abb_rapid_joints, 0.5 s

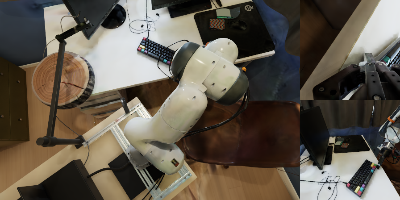R joints 14 35 5 -128 72 127 -74, 304 -377 13, 74 31 -60, 52 31 80, 0. Camera 2 -11 1046, 21 -12 -97, -59 -81 -3
MoveAbsJ [13.6,34.6,4.7,-128.3,72.1,126.5,-74.0], vmax, fine, tool0;
g_MoveTo 0.0;

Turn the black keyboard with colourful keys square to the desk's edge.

MoveAbsJ [14.2,39.2,3.8,-118.2,61.5,121.9,-67.2], vmax, fine, tool0;
